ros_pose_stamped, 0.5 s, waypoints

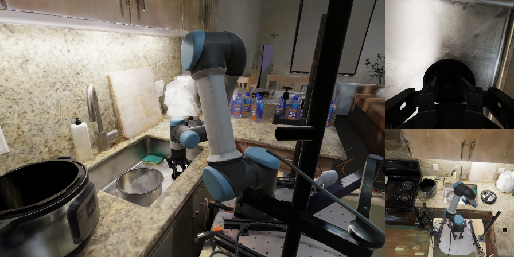R 400 -176 36, 0 -1 -100, -100 -3 0, 33. Camera -6 681 661, 33 -87 -37, -93 -36 0
pose: {position: {x: 0.3996, y: -0.1758, z: 0.0359}, orientation: {x: 0.717, y: -0.697, z: 0.002, w: 0.002}}
gripper: {position: 0.0326}

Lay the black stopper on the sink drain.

pose: {position: {x: 0.3997, y: -0.1758, z: 0.0361}, orientation: {x: 0.717, y: -0.697, z: 0.002, w: 0.002}}
gripper: {position: 0.0000}
